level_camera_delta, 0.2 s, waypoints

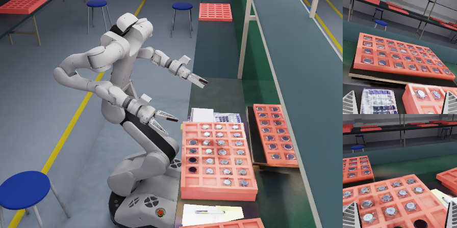R 0 1032 1392, 87 33 -36, -39 2 -92, 119. L 202 1048 1857, 85 36 -38, -27 -31 -91, 119. Base. Head 0 39. Camera 1309, 0 56 83, 100 0 0

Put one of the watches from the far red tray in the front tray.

L500500500 B508506494
